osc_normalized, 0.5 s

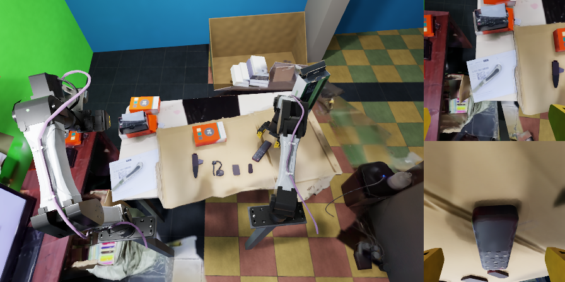R 404 -358 53, -28 24 -93, -68 -74 1, 78. L 269 330 511, 48 3 -88, 2 -100 -2, 93. Camera -195 -36 1136, 50 -3 -86, -9 -100 -2

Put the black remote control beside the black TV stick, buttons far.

[-0.021, 0.016, -0.073, 0.000, 0.000, 0.000, -0.70, 0.000, 0.000, 0.000, 0.000, 0.000, 0.000, -1.00]
